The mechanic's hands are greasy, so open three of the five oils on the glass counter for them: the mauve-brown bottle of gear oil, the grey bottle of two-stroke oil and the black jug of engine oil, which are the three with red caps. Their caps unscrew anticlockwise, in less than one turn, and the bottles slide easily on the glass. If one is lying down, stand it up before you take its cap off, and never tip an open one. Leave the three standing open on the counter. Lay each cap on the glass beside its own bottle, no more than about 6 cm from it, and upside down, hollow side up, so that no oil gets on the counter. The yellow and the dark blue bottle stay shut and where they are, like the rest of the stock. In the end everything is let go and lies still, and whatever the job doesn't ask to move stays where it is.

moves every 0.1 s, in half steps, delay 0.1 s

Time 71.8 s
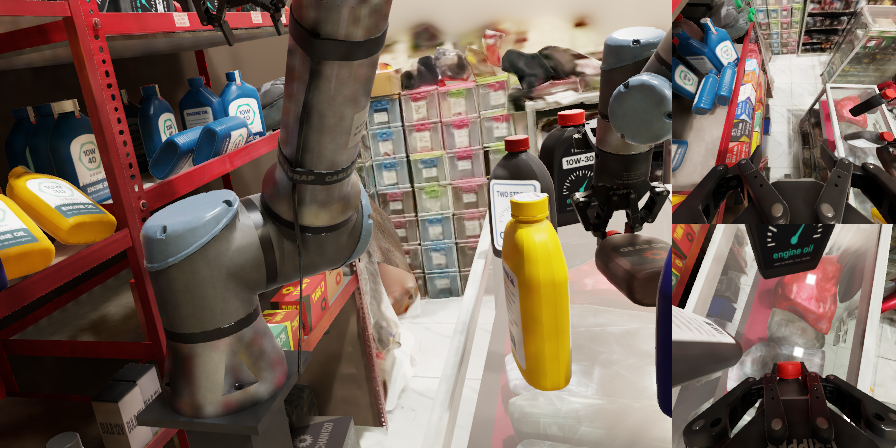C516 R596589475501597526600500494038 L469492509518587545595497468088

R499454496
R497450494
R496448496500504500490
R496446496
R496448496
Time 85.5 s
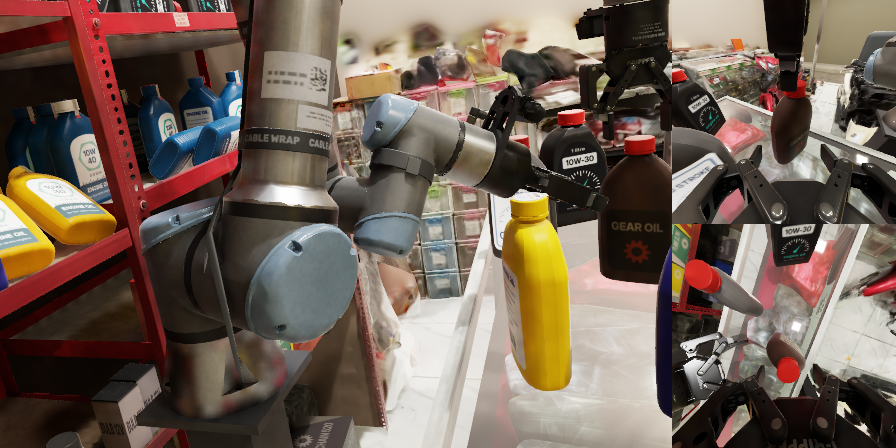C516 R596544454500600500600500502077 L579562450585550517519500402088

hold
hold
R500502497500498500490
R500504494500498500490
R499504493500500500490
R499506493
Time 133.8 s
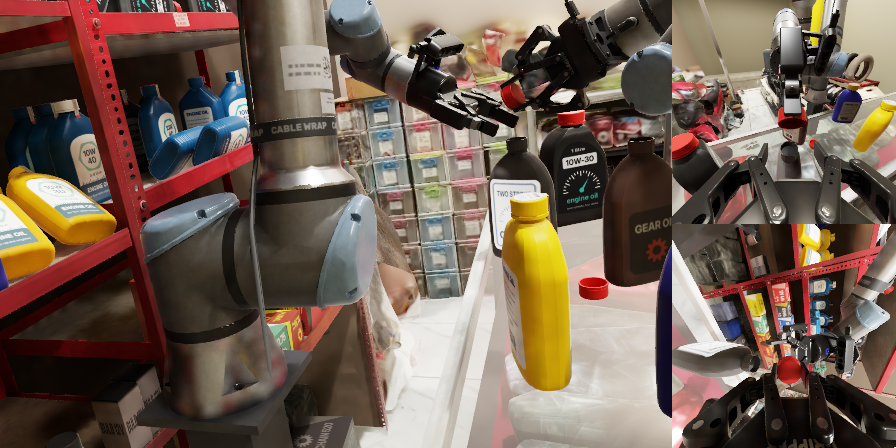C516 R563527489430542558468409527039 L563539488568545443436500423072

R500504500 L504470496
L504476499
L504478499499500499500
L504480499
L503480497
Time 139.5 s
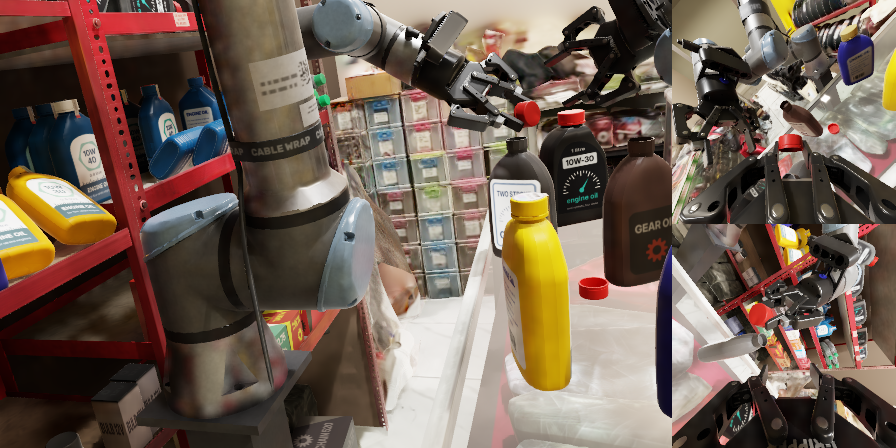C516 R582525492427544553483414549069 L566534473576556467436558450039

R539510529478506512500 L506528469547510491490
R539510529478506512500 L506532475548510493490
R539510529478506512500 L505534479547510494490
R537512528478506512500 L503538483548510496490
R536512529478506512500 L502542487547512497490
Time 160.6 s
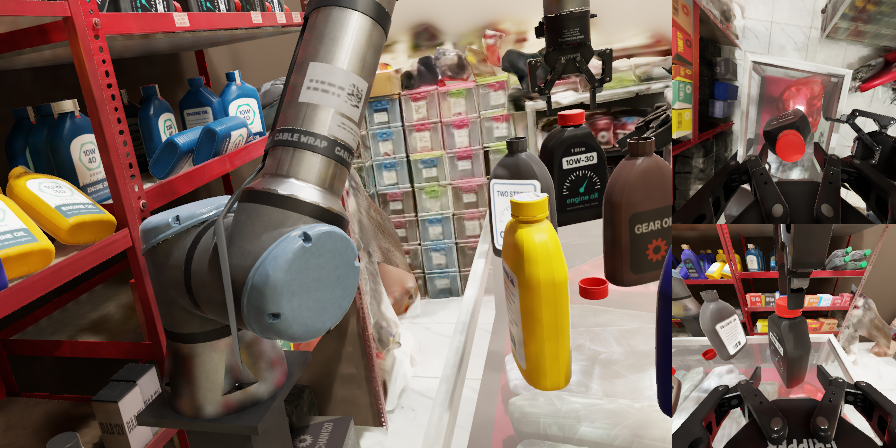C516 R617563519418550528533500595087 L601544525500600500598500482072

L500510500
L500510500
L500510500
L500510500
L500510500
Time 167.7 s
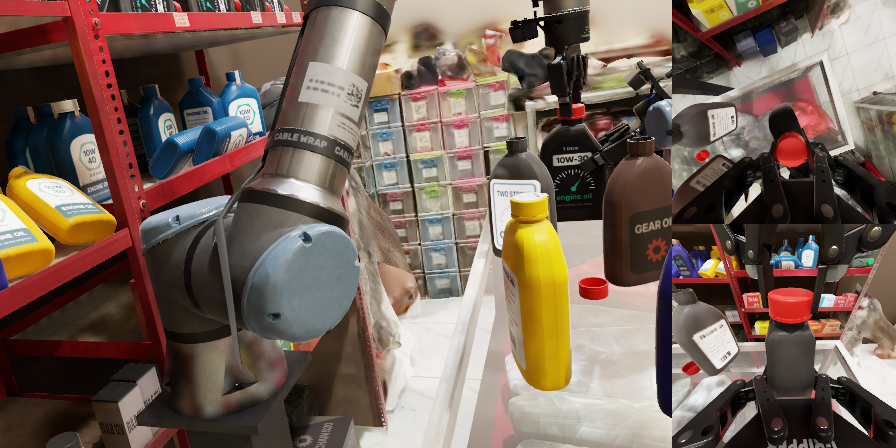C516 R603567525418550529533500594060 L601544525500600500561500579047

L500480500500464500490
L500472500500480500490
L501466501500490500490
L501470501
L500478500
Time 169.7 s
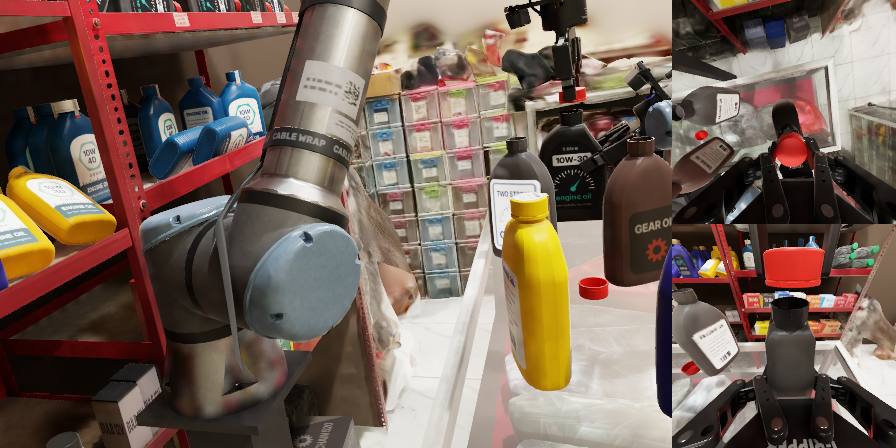C516 R603567525418550529533499595065 L602536525506600499552498586047

R504496499499500499516 L513486496495546463490
R506484497 L513486496495548460490
R509472497 L513486496498548460490
R511462497 L513486496501550458490
R513458496 L513486496503548456490
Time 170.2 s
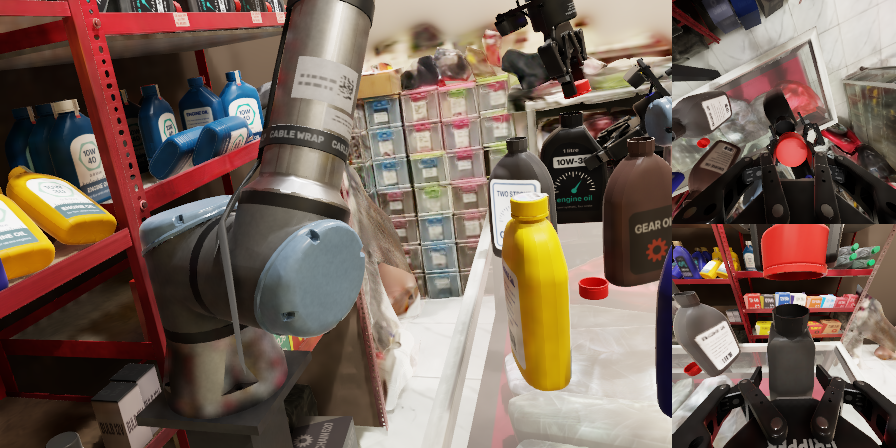C516 R603565525418550528532500595085 L604534524524597493569488571047

R513456496 L513486496505548456490
R513456496 L513486496507548455490
R513454496 L513486496507546455490
R513454496 L513486496510546455490
R513454496 L513486496511544454490
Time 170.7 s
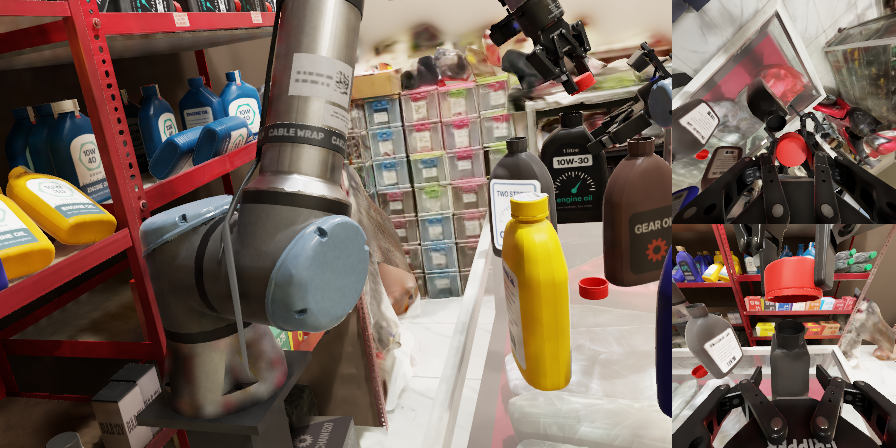C516 R605559524418550528532500595085 L606532523543589486580470552047

R513454496500500503500 L513486496514544454490
R513454496 L513484496515542452490
R513454496 L511484497518540452490
R513452496 L511484497520540451490
R514452498500500503500 L511484497521538450490
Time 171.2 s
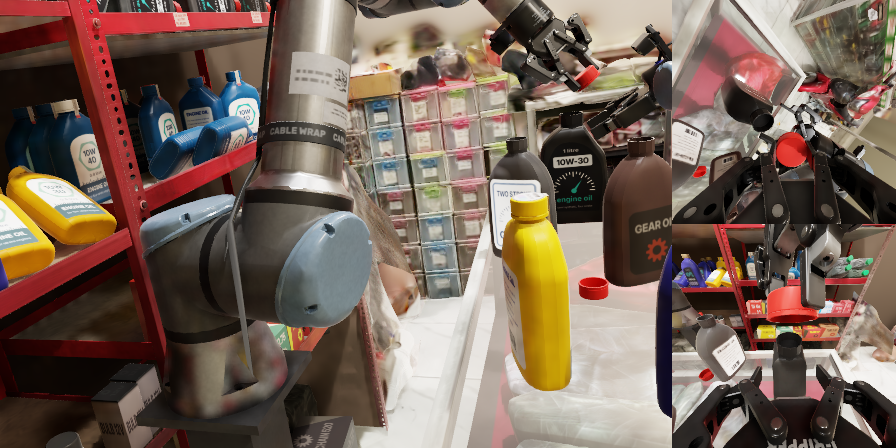C516 R606552524418549528532500595085 L608529523560578480579447530047

R514452498 L511484497521536450490
R511452497501500504500 L511484497524534450490
R511452497 L510484496524532450490
R511452497 L510484496525530448490
R510452499501502504500 L511486495527530450490
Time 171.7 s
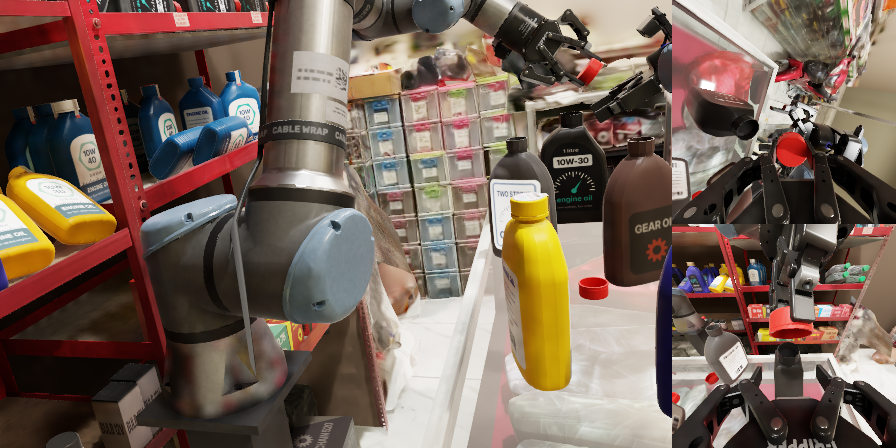C516 R608545523417548528532500595085 L610527522574563476566425509047

R509452497501502504495 L511488495528530448490
R507454499501502504495 L510490496527528450490
R507464499501500504495 L509492497521522461490
R504466499500500503490 L504496499513514473490
R504468499 L501500501507508485490
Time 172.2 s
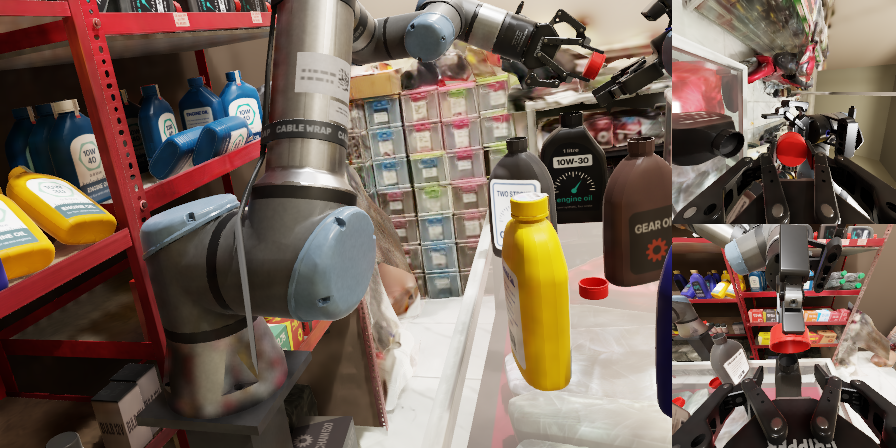C516 R609538523416546529532500595080 L612524521584546472545411490047

R503468500501500501500 L501502501503504492490
R503468500 L499504501
R503470500 L499504501
R503472500501500501500 L499504501
R503474500 L499504501
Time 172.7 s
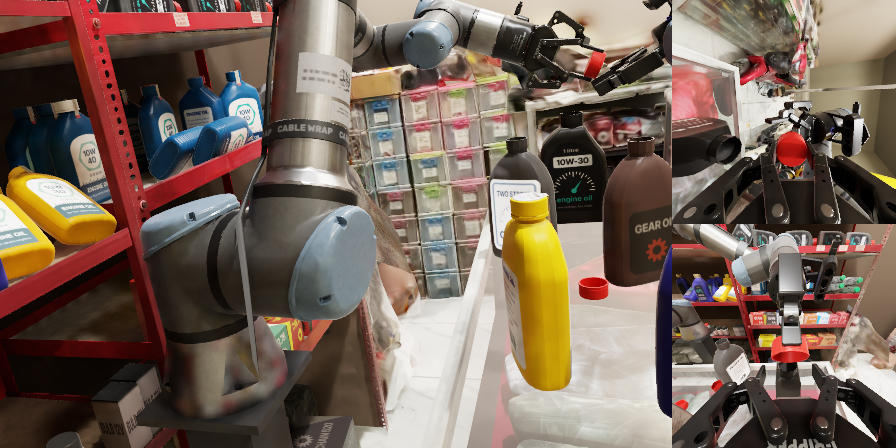C516 R609533523415545529532500595075 L612524521586542470540409486047

R501478501
R501480501500502503500
R501482501
R503482500
R503484500
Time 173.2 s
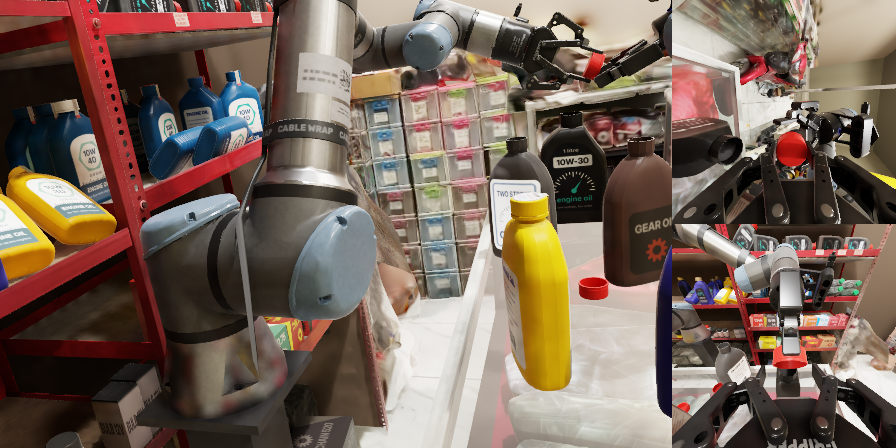C516 R609530523415544529532500595075 L612524521586542470540409486047

R503486500
R503488500
R503488500
R503490500
R503490500
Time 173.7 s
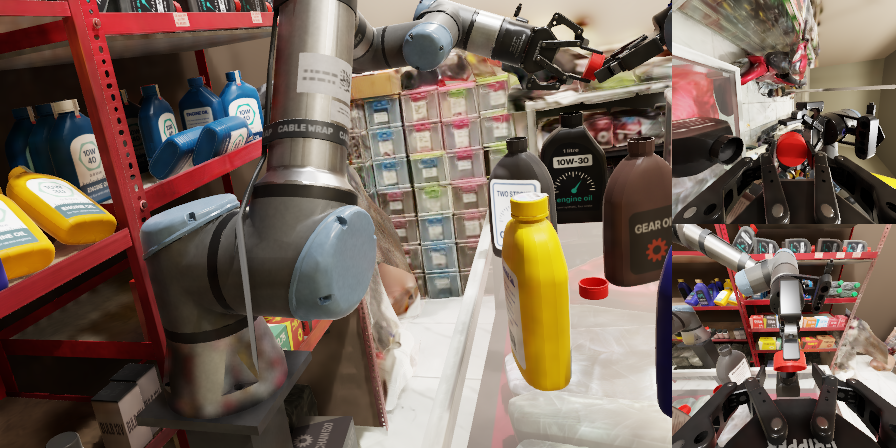C516 R609528523415543529533500595075 L612524522586542470540409486047

R501490501501500501500
R501490501
R501492501
R503492500
R503492500
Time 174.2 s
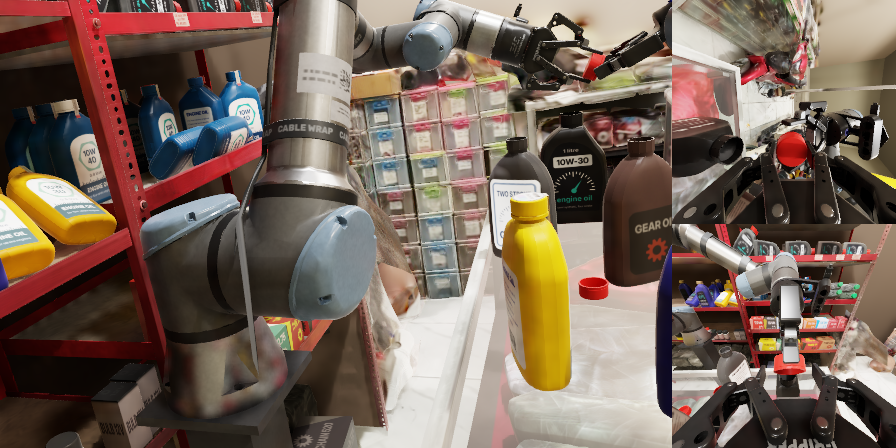C516 R609526523414543529532500595075 L612524522586542470540409487047

R503492500
R503490500
R503492500
R503494500499500501460
R501496501499500501460
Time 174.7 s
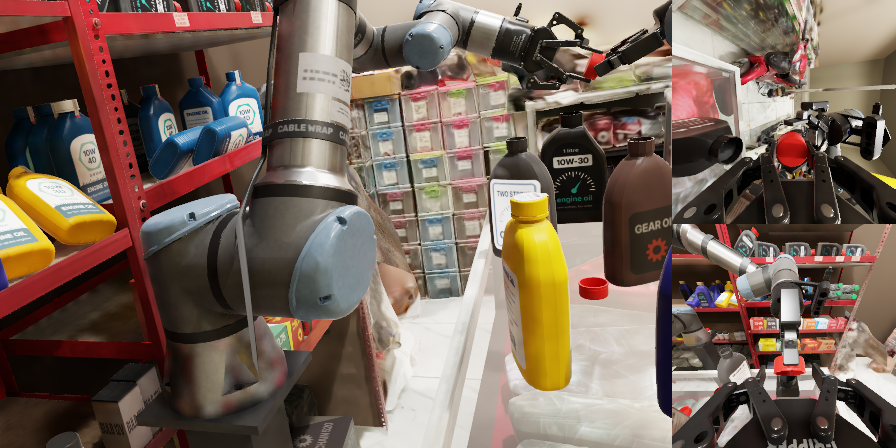C516 R609525523414542529532500595075 L612524522586542470540409487047

R501498501499500501460
hold
R503502500500500500473
R503502500500500500486
R503502500500500500486
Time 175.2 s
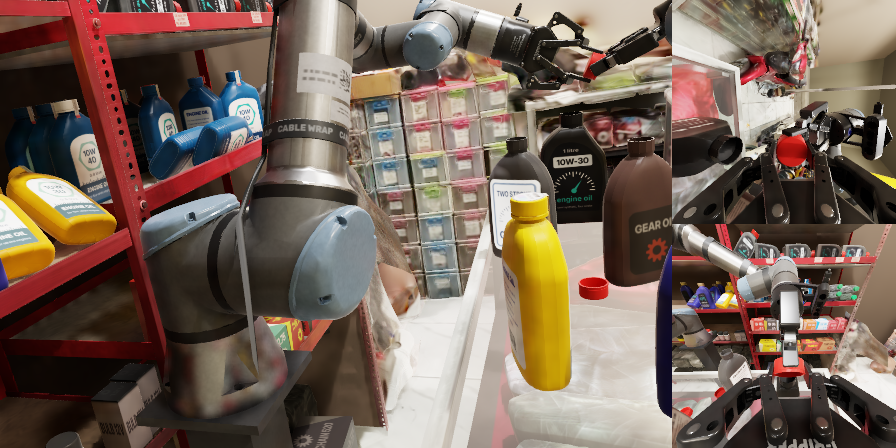C516 R609524523414542529532500595047 L612524521586542470540409487047

R501502501500500500486
L500500500500500500526
L500500500500500500526
L500500500500500500526
L500500500500500500526
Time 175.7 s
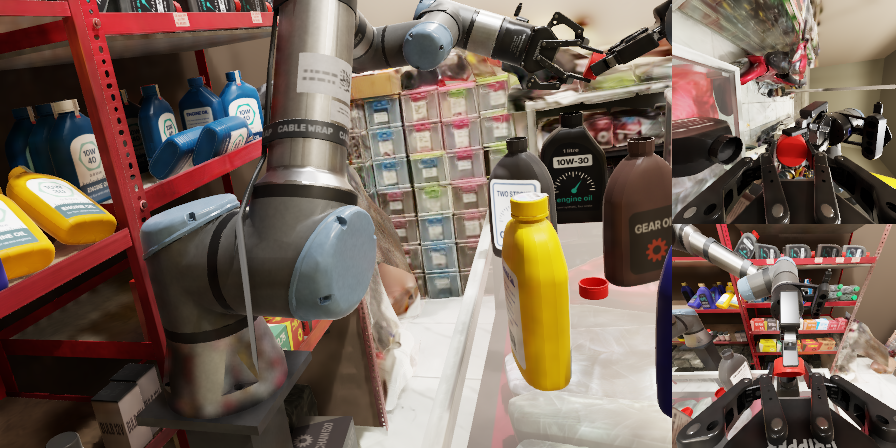C516 R609524523414542529532500595047 L612524521586542470540409486052

L500500500500500500516
hold
R510496496 L490496504
R519492493 L481492507
R524496491490506501490 L473486509
R527500488482510504490 L466484513
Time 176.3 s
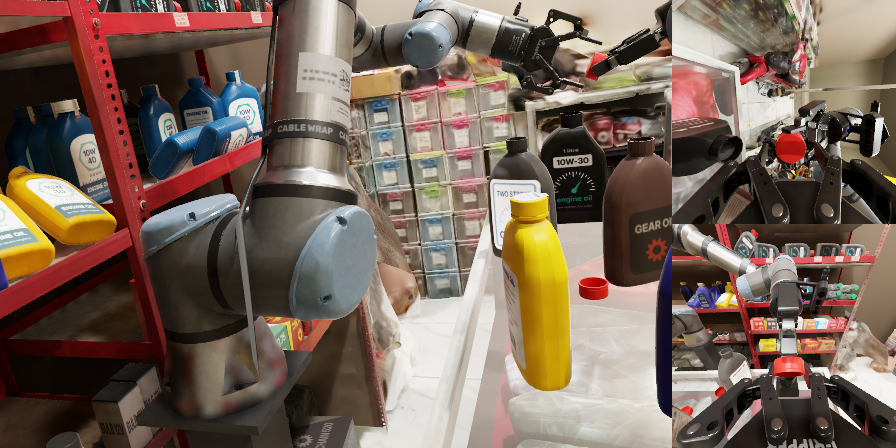C516 R610525523414542529532500595047 L611524522586542470540409486073

R527506488474514505490 L463484513
R527512488469516508490 L460482513
R526520489463520510490 L460480513
R523524489459522512490 L462480512
R520530492453524512490 L462478512
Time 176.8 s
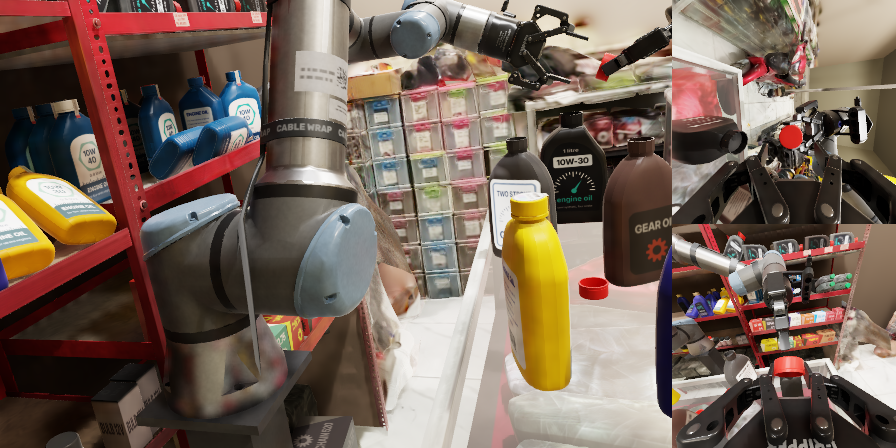C516 R614526521415544529539514591047 L606521524586542470540409486073

R517536492449526513490 L463478513
R517542492446528513490 L463476513
R516546493443530513490 L463476513
R516548493442530514490 L463472513
R516548493442532514490 L464472512
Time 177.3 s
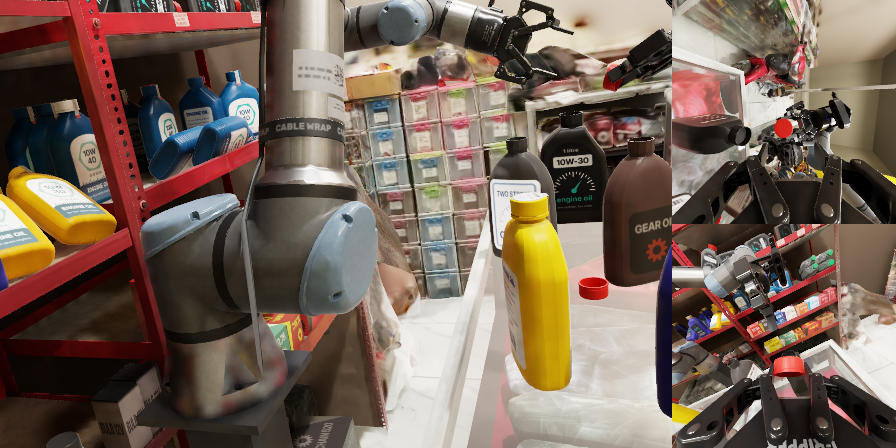C516 R617531521416546529549539578047 L601517525586542470540409486073

R516548493442532514490 L466472513
R516548493442532514490 L466472513
R516548493443532516490 L466472513
R516548493443532516490 L466472513
R516548493443534516490 L464470512
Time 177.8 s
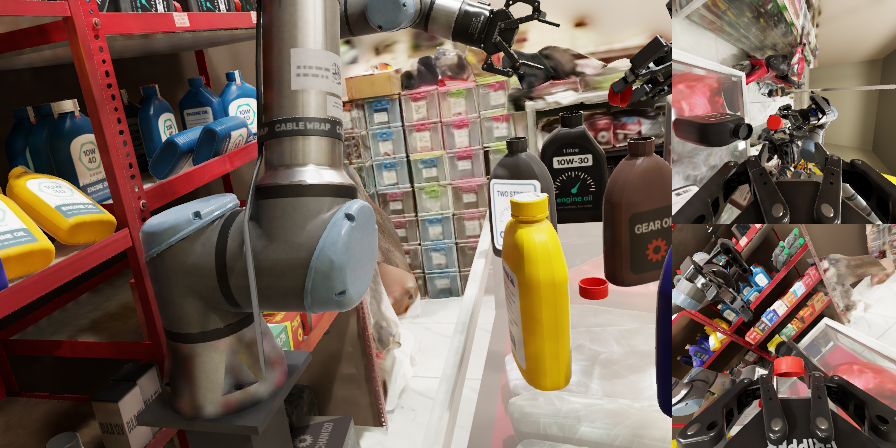C516 R619538520417549529556564553047 L596513527586542470540409486073

R516546493442534514490 L464470512
R516546493443534513490 L464470512
R516546493443534513490 L466472513
R516548493443534513490 L474478511
R516548493444534514490 L480486508
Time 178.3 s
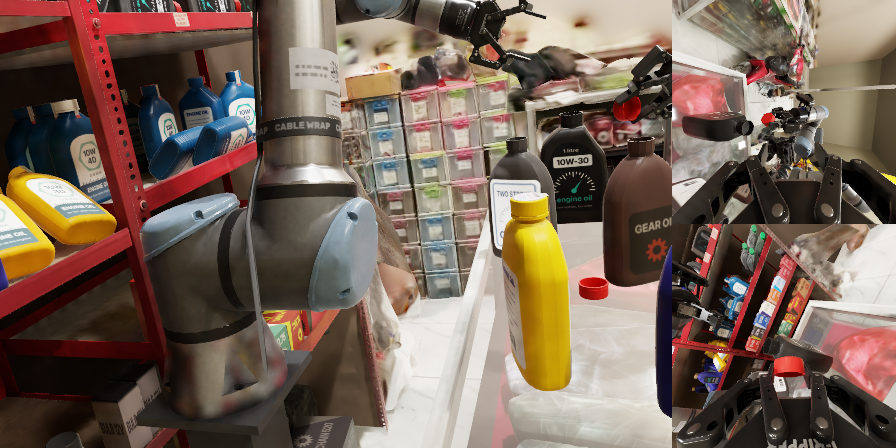C516 R621545519419551528557579522047 L590509529586542470540409486073

R513548493444534514490 L489492505
R513548493444536514490 L493496504
R511548495444536514490 L496498501
R509548495444536514490
R507550496444536514490
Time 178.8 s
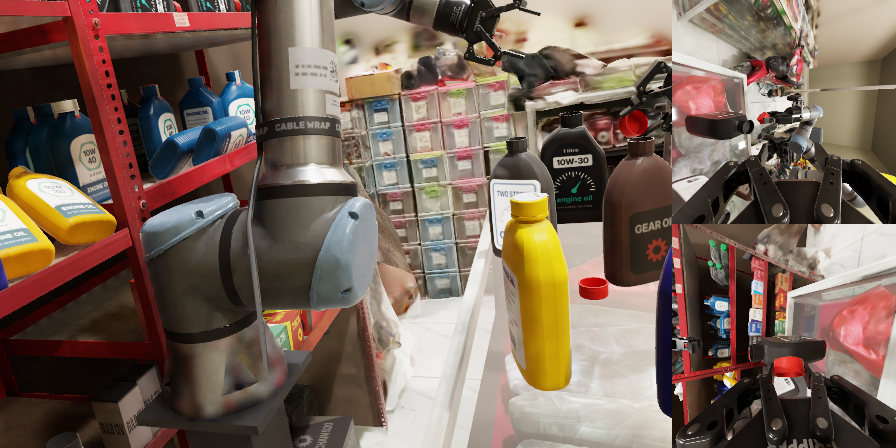C516 R623552518420554528552584487047 L589508529586542470540409486073

R506550497444536514490
R503550497444538514490
R501550499446538513490
R499550499446538513490
R497550500446538513490
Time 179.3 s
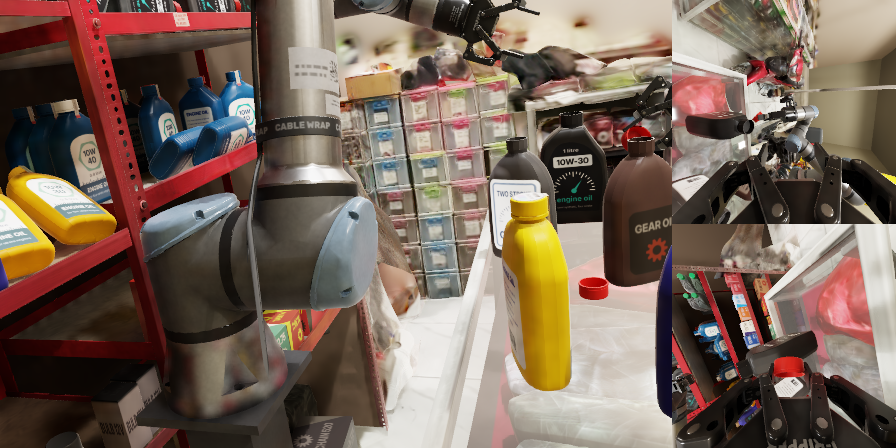C516 R624559518422556527540579454047 L588507529586542470540409486073

R496550498446538513490
R496550498446538513490
R496550498446538513490
R496550498446538513490
R496550498446540513490
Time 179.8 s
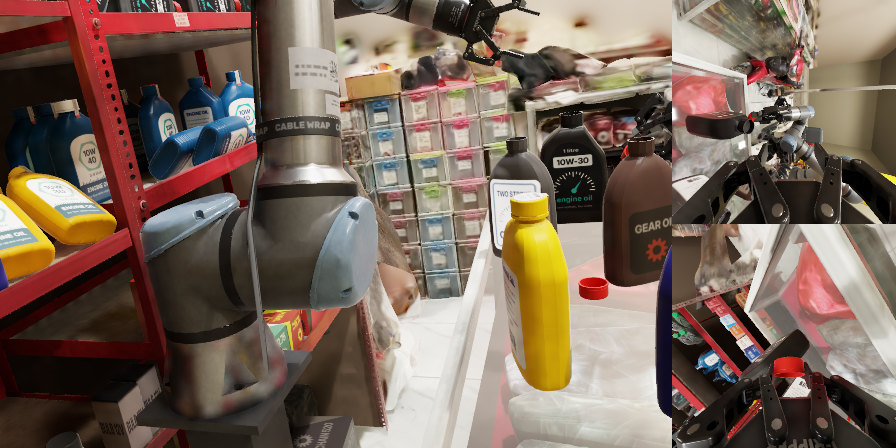C516 R624567518423558527523564427047 L588507529586542470540409486073

R496550498446540513490
R497548500449540513490
R497548500449540513490
R497548500449540513490
R496548498450540511490
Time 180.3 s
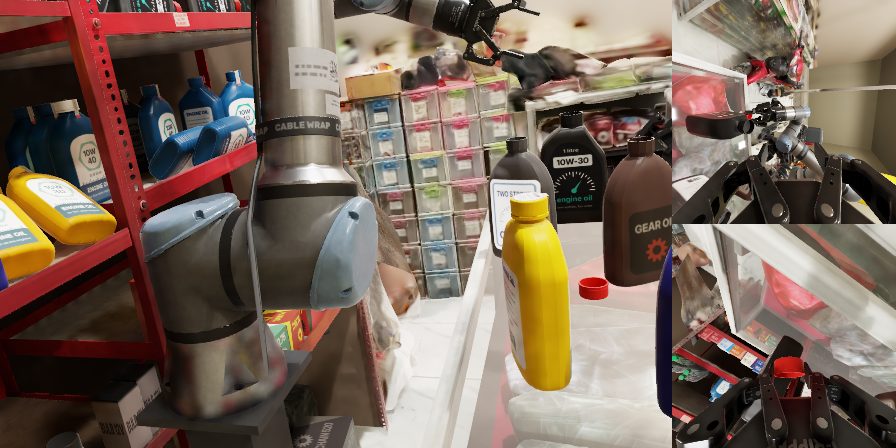C516 R624574518425561526502542409047 L588507529586542470540409486073

R497538497460532510490
R497536497464528509490
R497534497469524508490
R497532497470522506490
R499532499474520505490
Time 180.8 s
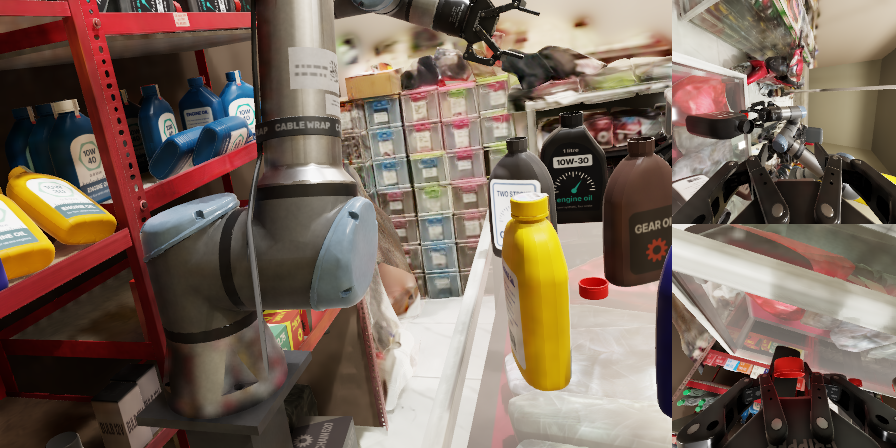C516 R623580518426562526484522404047 L588507529586542470540409486073

R497530500477518505490
R497528500480516505490
R497524500483514505490
R497522500486510502490
R497520500489508503490
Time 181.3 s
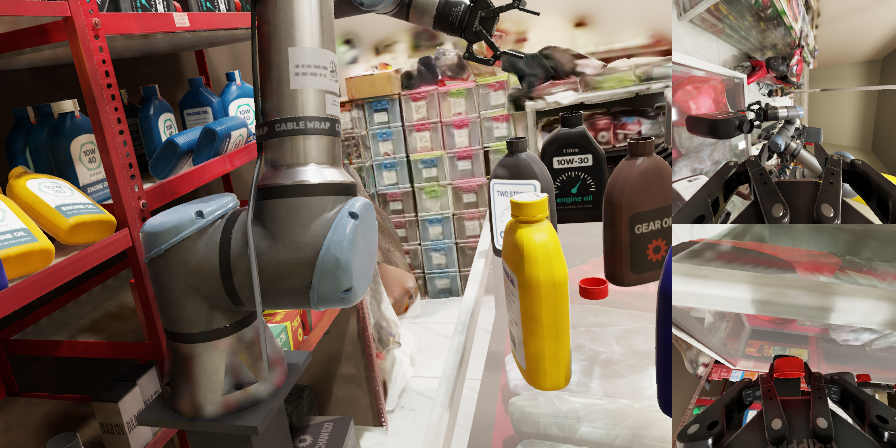C516 R623584518427563525475509404047 L588507529586542470540409486073

R497518500491506503490
R499516499493506501490
R499514499496504501490
R499514499496504501490
R499514499
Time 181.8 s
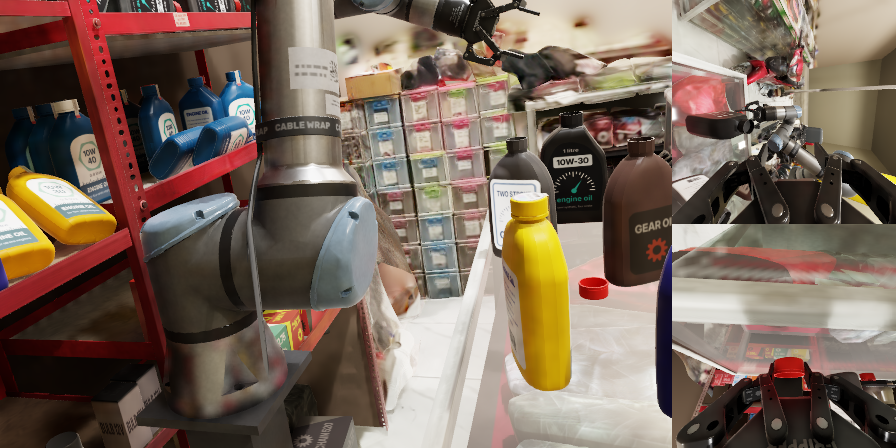C516 R623587518427564525471505404047 L588507529586542470540409486073

R499512499496502501490
R499512499
R499510499496502501490
R499510499
R499508499
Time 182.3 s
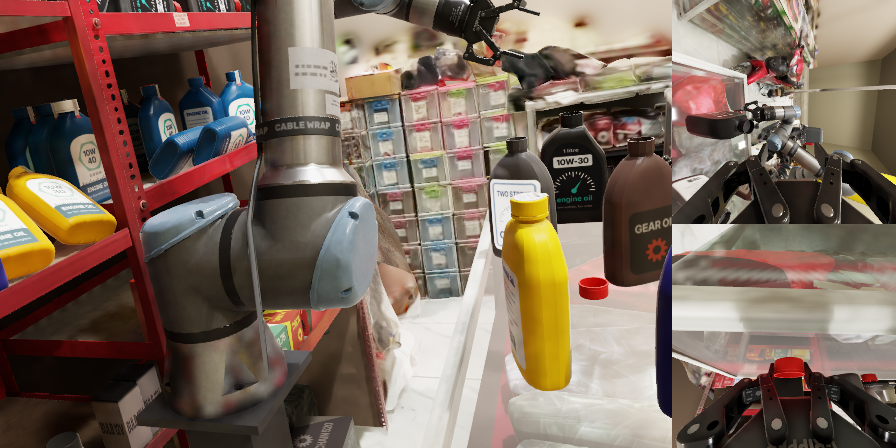C516 R623589518427564525470503405047 L588508529586542470540409486073

R497508500497502500490
R499508501
R499508501497504500490
R499508501
R497508500
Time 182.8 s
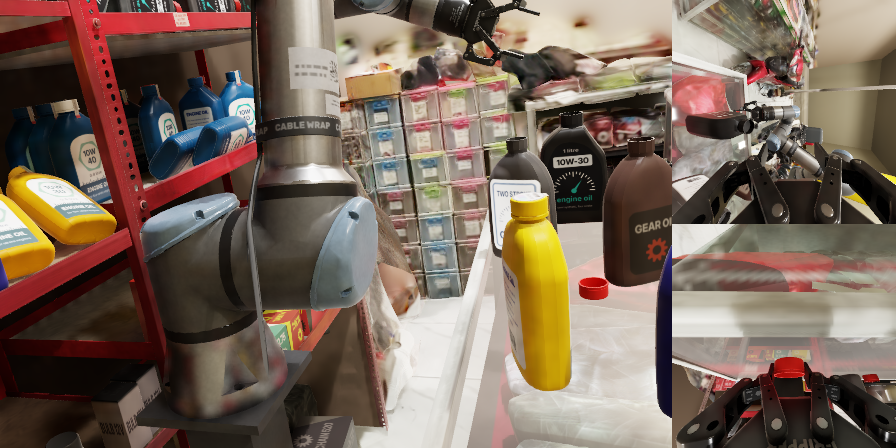C516 R623590518428564525469501405047 L588508529586542470540409486073

R499508499496502501490
R499506499
R499506499
hold
hold
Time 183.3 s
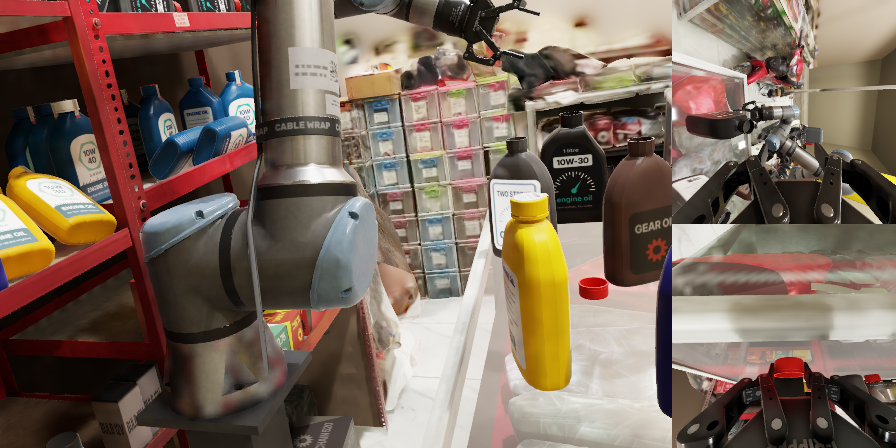C516 R623591518428565524468500405047 L588507529586542470540409486073

hold
hold
R499498499500500500518
R499498499500500500518
R500498500500500500518
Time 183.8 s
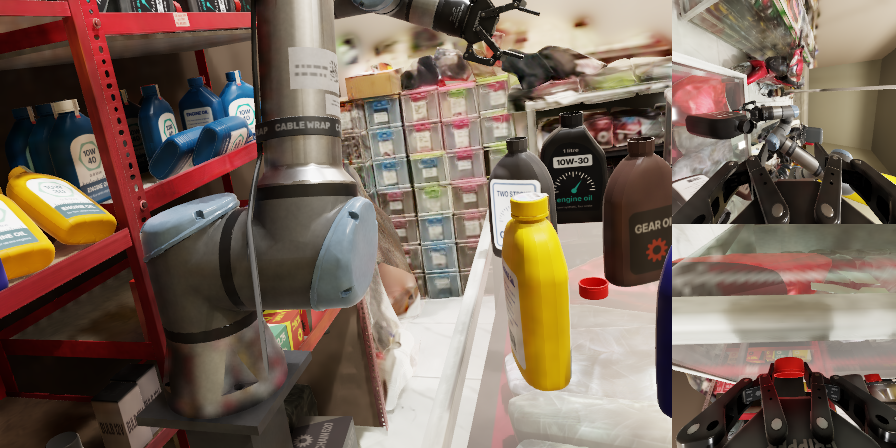C516 R623591518427564524468499405047 L588508529586542470540409486073

R500498500500500500518
R500498500500500500509
hold
R506488497
R513478496
R519470493
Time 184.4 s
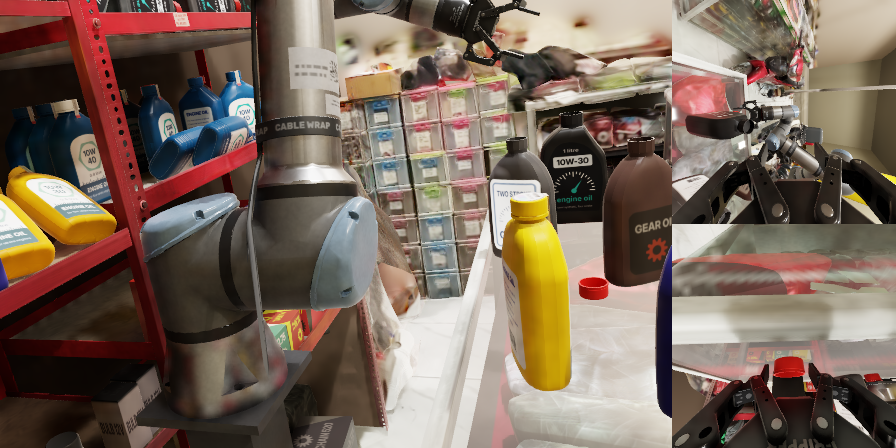C516 R623591518427564524468499405065 L588507529586542470540409486073

R524464491
R527460491
R527460491
R527458491
R524466494
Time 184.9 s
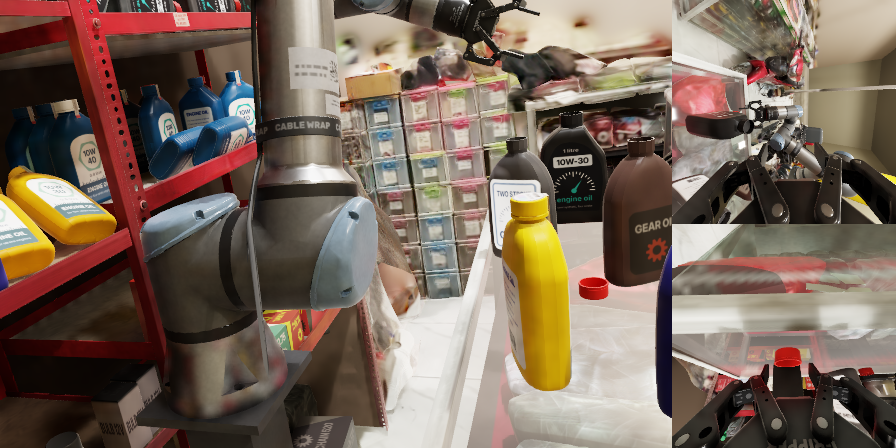C516 R626586517427564524468499405065 L588507529586542470540409486073

R524466494
R526464492
R526462492
R527460491
R527460491
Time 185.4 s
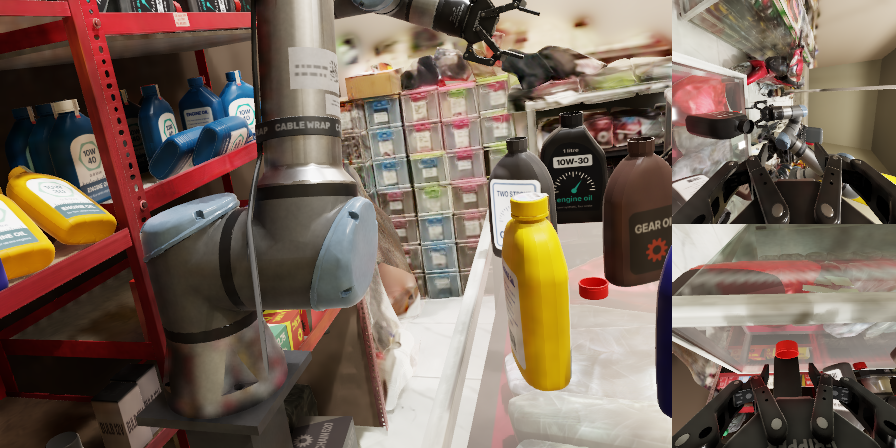C516 R630580516427564524468499405065 L588507529586542470540409486073

R526462492
R518472496
R511482497
R508490500
R504494502
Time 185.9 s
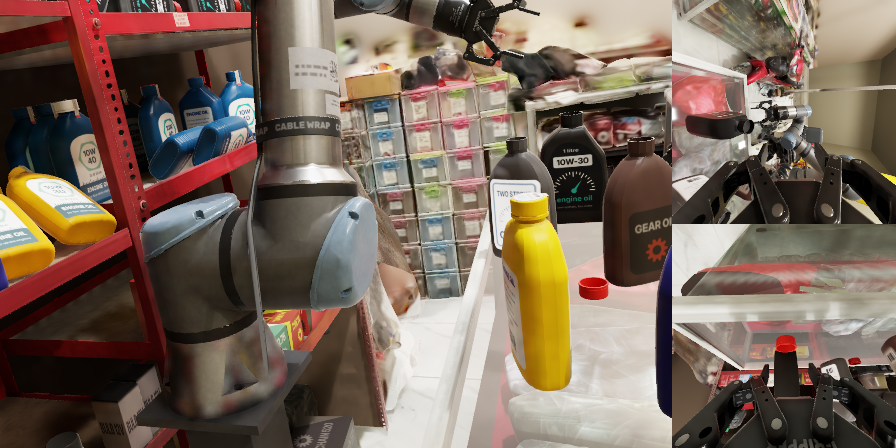C516 R633576515427565524468499405065 L588507529586542470540409486073

R504496502
R501498501
R501498501
hold
hold
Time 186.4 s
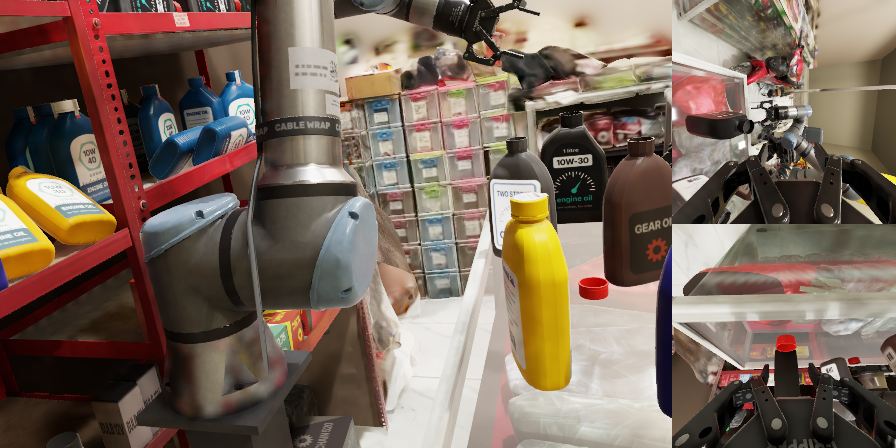C516 R633575515427564524468499405065 L588507529586542470540409486073

hold
hold
hold
hold
hold
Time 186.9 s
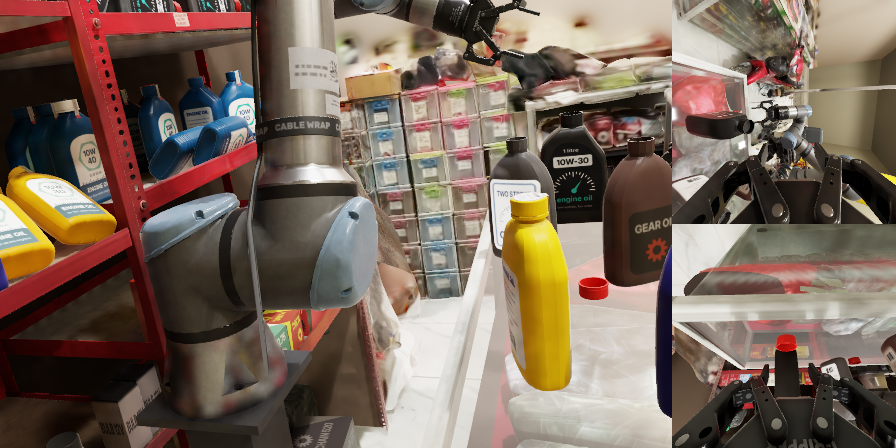C516 R633575515427564524468499405065 L588507529586542470540409486073

hold
hold
hold
hold
hold
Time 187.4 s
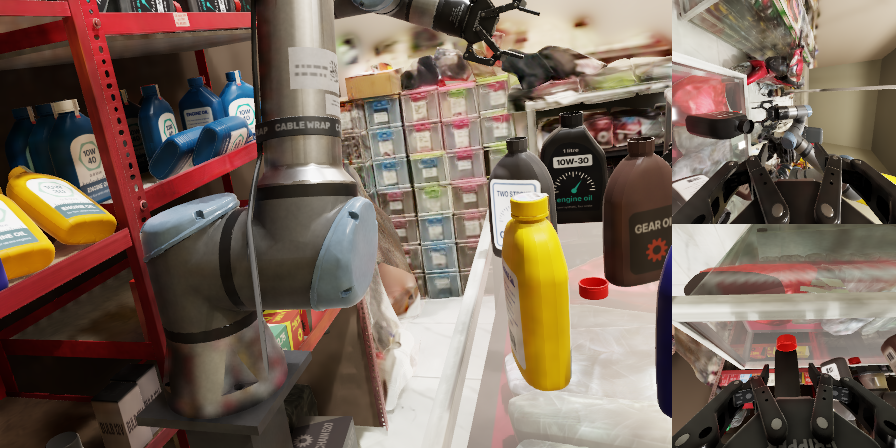C516 R633575515427564524468499405065 L588507529586542470540409486073

done
